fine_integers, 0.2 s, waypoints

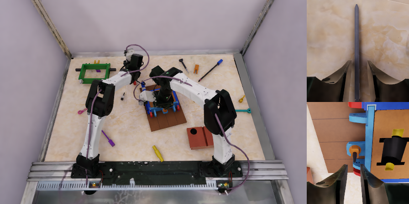R 298 -53 98, -6 24 -97, 98 22 0, 20. L 596 146 29, 81 25 -53, 29 -96 -1, 26. Camera -159 -17 945, 49 3 -87, 0 -100 -3
29840,-5321,9782,-18368,-22929,-2273,2026,59570,14563,2938,-25958,-3791,-14274,2589

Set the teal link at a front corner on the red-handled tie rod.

29834,-5314,9807,-18380,-22916,-2262,1991,60818,15303,2556,-25981,-3782,-14395,2594
